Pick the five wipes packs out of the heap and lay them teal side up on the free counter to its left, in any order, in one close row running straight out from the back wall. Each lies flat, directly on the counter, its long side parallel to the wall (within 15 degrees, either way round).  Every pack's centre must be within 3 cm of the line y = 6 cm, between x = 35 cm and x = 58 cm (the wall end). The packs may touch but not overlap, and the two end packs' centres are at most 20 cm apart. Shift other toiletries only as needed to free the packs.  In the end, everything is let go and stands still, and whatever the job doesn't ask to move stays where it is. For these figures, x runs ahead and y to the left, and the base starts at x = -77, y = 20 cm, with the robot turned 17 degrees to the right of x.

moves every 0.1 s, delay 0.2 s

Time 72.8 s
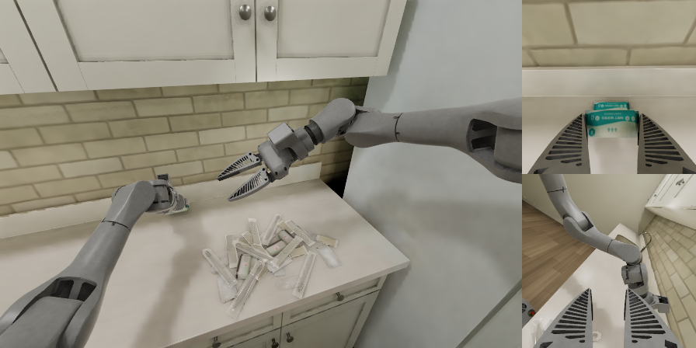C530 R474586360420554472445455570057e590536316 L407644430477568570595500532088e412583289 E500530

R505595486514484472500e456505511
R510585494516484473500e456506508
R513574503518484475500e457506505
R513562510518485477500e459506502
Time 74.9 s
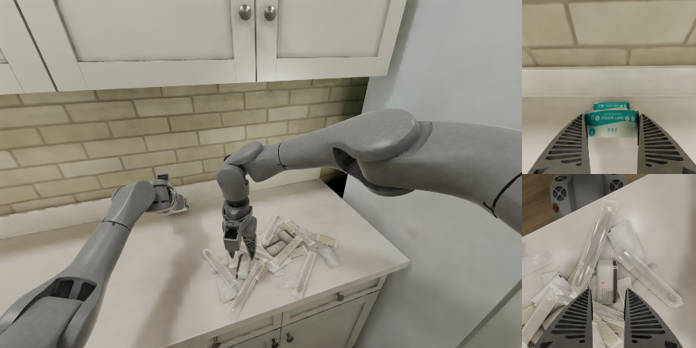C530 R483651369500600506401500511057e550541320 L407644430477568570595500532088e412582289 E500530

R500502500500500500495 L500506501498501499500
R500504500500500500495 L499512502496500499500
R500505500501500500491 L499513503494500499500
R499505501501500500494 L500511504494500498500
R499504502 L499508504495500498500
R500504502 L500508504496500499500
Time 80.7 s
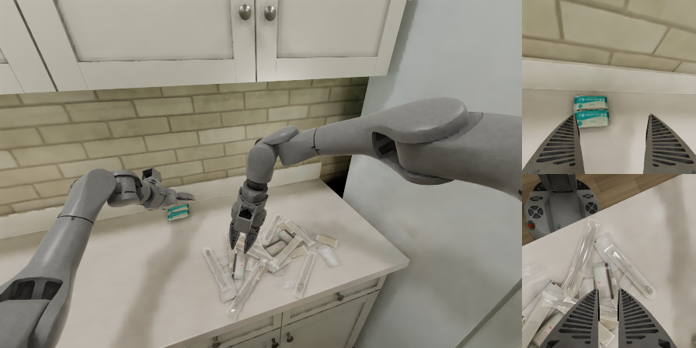C530 R480636368470595493406472521033e566538321 L418634423512568573594469513115e402580281 E500530

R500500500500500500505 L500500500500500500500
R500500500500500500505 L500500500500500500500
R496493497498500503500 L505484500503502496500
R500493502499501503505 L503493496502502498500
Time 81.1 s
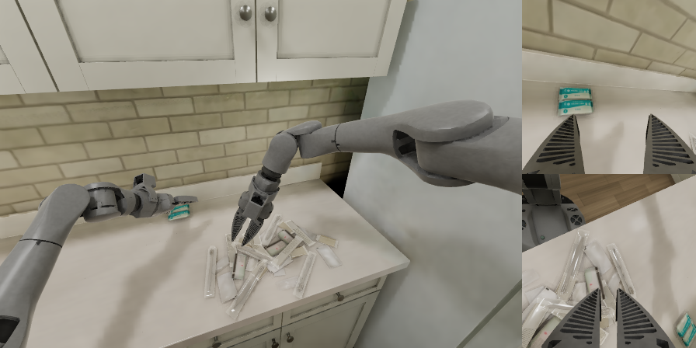C530 R479632368460591489410464525024e572539321 L423630418522563575592461506115e397581271 E500530

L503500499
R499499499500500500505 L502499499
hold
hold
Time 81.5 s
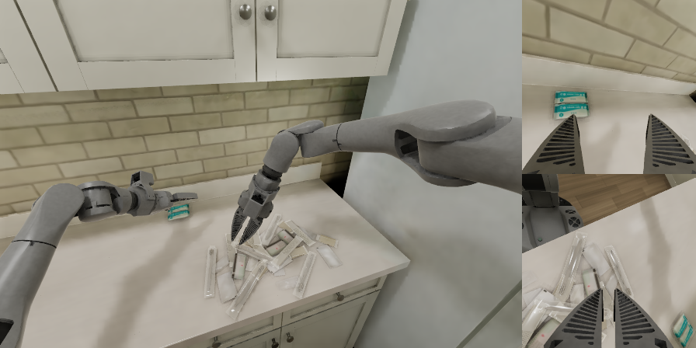C530 R479630368458590488411462526018e572539321 L424628416524561575591460504115e396581270 E500530

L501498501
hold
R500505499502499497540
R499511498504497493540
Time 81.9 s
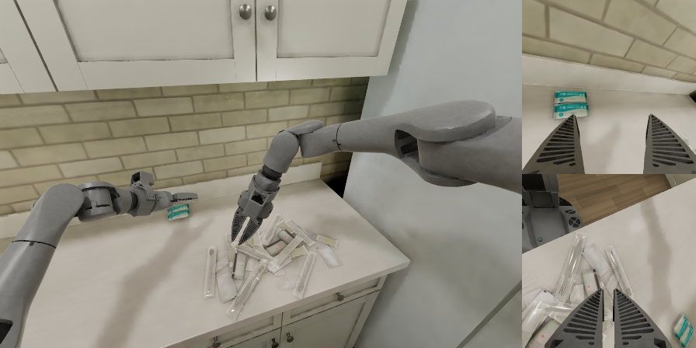C530 R479630368458590488411462526016e572538321 L424628416524561575591459504115e396581270 E500530

R499514497505496491524
R499511497504496493505
R500512497504496493500
R501514498505497492500
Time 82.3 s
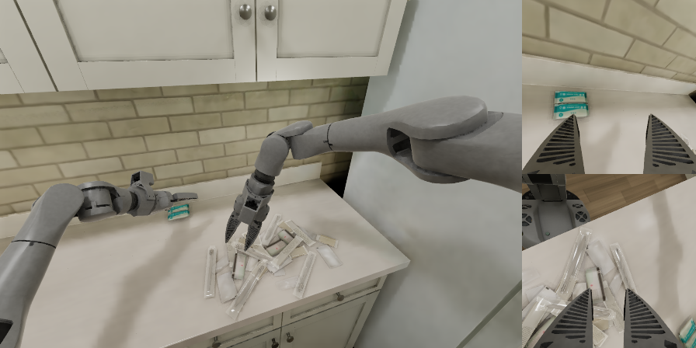C530 R479634367467594491407469521056e568537321 L424628416524561575591459504115e396581270 E500530

R500514497505496492500
R500512497505496493500
R500511497504497493500
R500510498504497494500
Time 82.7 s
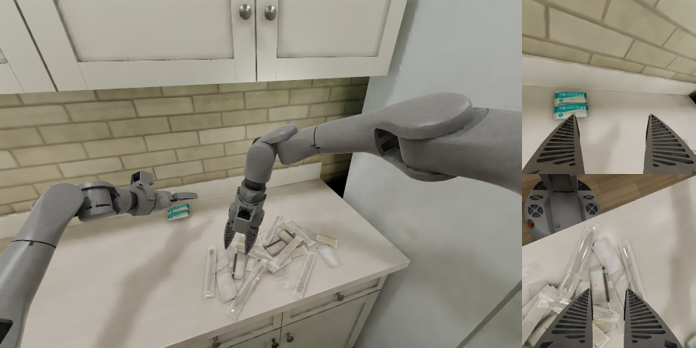C530 R479640366477597496404478514056e564536321 L424628416524561575591459504115e396581270 E500530

R500509498504497495500
R500508498503498495500
R500508499503498495500
R501508500503498495500
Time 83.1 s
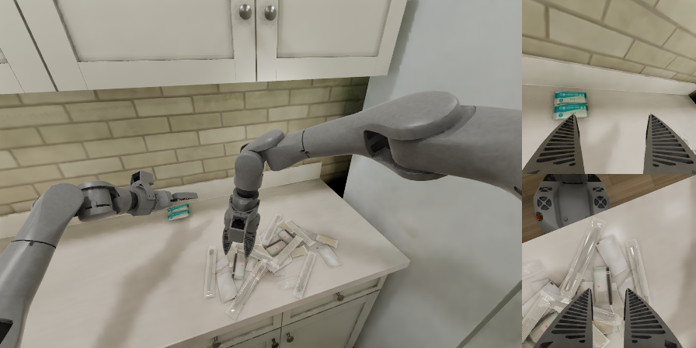C530 R479643365484599500402484510056e560536321 L424628416524561575591459504115e396581270 E500530

R502506500502499497500
R501505499501499497500
R502506499502498497500
R501507499502498497500
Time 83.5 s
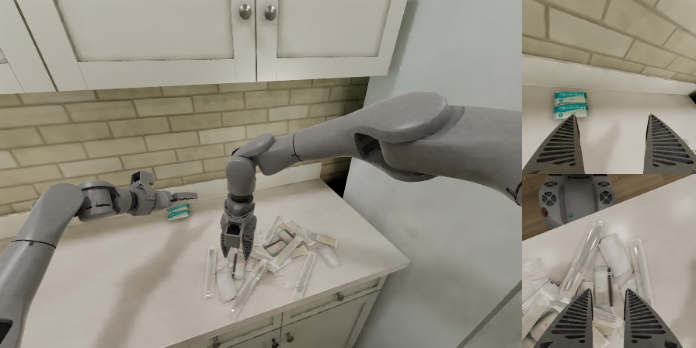C530 R479645365489599503401489508056e557536321 L424628416524561575591459504115e396581270 E500530

R500506499501499497500
R500505499501499497500
R502506498
R502506499501499498500
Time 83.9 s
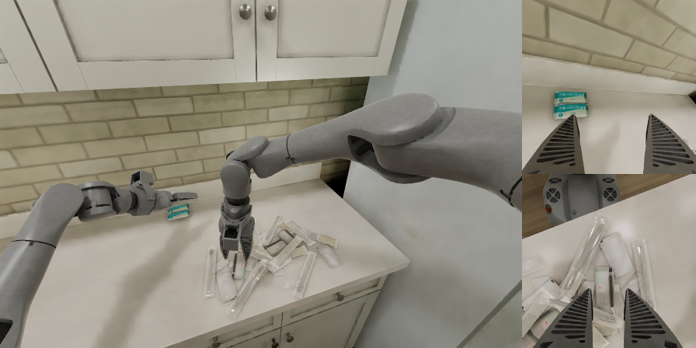C530 R478647365493600505400492506056e555536321 L424628416524561575591459504115e396581270 E500530

R502505499502499498500
R501505498501499498500
R501504499501499498500
R502504500501499498500
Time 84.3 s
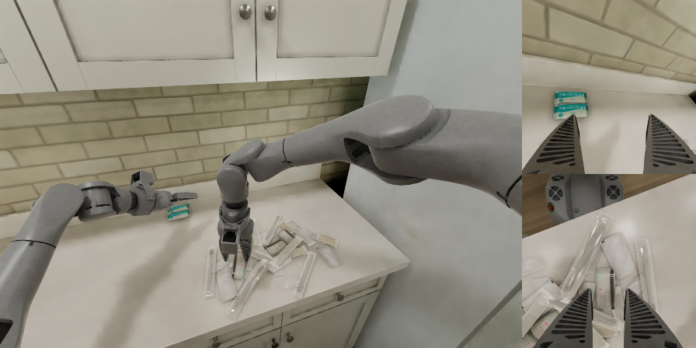C530 R478648364494600506400494505056e553536321 L424628416524561575591459504115e396581270 E500530

R502505499501499497500
R502505499501499497500
R501505499
R502505500501499498500
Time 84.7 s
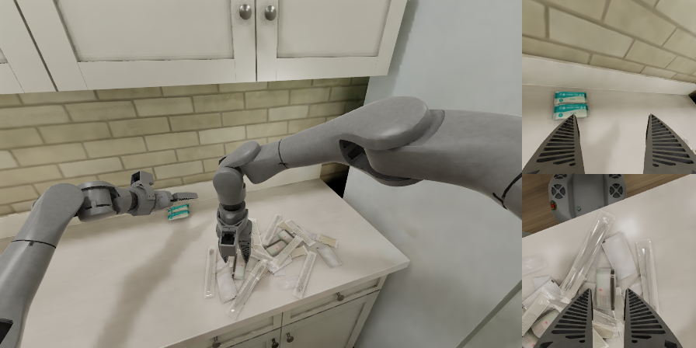C530 R478649364497600507400497503056e552537320 L424628416524561575591459504115e396581270 E500530

R502505500
R502504500
R502503500
R502502500
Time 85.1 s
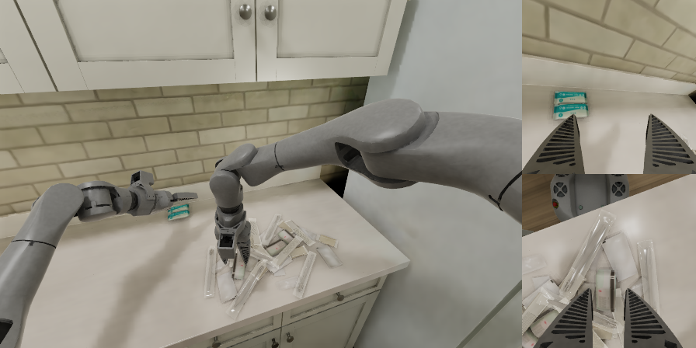C530 R478650364498600508400498502056e550537320 L424628416524561575591459504115e396581270 E500530

R502502500
R502502500
R502501500
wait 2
R501505499501500500495
R501509499501500500495
R500509498500500500492
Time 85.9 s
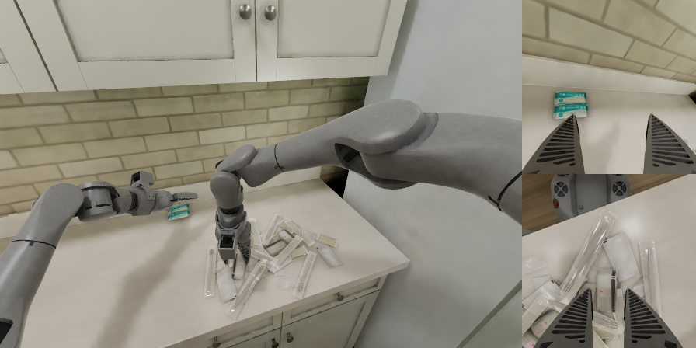C530 R479651364499600509400499502055e550538320 L424628416524561575591459504115e396581270 E500530

R500509498499500500495
R499508499
R499505499
R498504499
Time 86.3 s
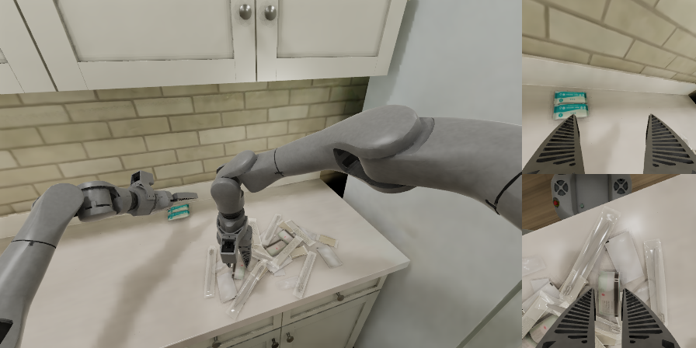C530 R480655364500600509400500503047e550540320 L424628416524561575591459504115e396581270 E500530

R498505499
R498506498
R499505499
R499505499
